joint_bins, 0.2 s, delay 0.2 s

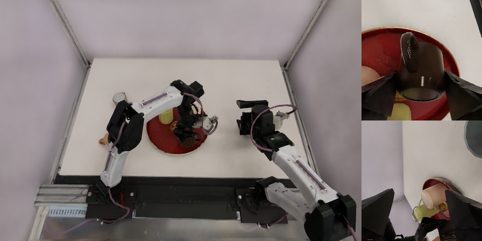R joints 20 52 35 -16 19 93, 307 -219 181, 86 -3 -52, -52 -13 -85, 87. L joints -45 122 103 -71 30 74, 245 -8 88, -38 -34 -86, -84 51 17, 73. Camera -181 16 939, 50 1 -86, 2 -100 0

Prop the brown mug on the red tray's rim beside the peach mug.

128 128 128 128 128 128 255 128 128 128 128 128 128 145
